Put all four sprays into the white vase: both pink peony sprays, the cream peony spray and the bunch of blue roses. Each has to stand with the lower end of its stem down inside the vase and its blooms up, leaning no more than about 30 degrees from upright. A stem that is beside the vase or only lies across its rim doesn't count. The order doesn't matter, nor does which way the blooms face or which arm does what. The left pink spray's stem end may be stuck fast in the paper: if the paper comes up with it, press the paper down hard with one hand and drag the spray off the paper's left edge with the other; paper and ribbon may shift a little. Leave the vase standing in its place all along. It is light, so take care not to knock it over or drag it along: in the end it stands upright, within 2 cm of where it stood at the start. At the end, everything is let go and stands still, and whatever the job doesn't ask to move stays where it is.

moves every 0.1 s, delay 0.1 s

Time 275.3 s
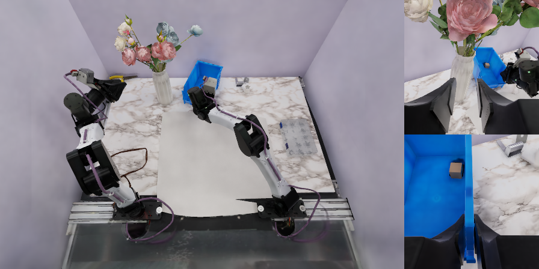C561 R514726434535529589593498464006 L421661400554483583580479444028

R500494503503501500495
R500494503503501500495
R500494503
R501494503
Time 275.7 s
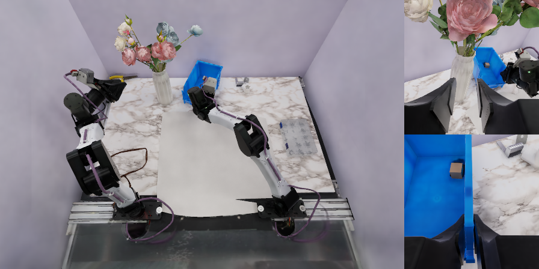C561 R514726434535529589593498464006 L421661400554483583580479444028

R501495503
R501496503
R501496503
R501497502
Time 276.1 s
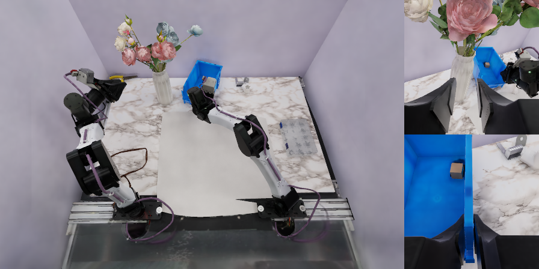C561 R514725434535528589593497464006 L421661400554483583580479444028

R501497502
R501497502
R498497501502502502495
R495497499502504502495
R491497496502505502495
R489497495502507502495
R489497494501507502495
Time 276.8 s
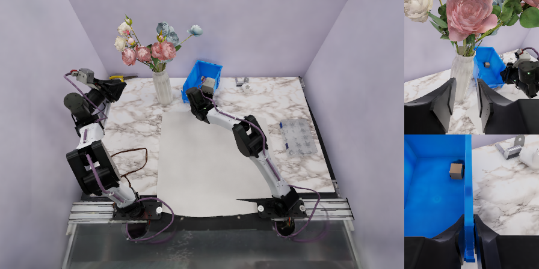C561 R512725433538526589592497461006 L421661400554483583580479444028

R490497494500507502495
R490497493499506502495
R490497492499506502495
R490497490499506502495
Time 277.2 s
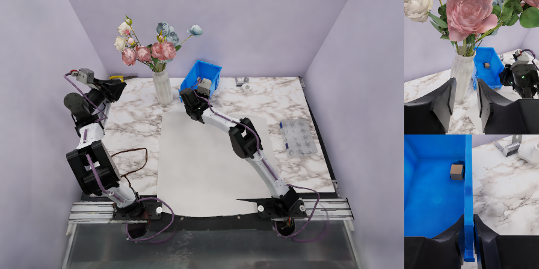C561 R509725432543525587590497456006 L421661400554483583580479444028

R490497490499506502495
R494497491499505502495
R498496491499503501495
R501496492
